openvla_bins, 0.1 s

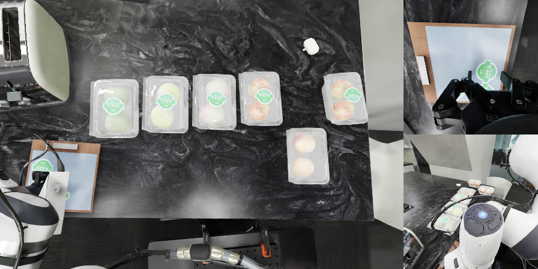R -421 175 623, -11 14 98, -5 99 -14, 68. Camera 700, 11 -13 -99

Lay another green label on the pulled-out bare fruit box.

128 128 128 128 128 128 198
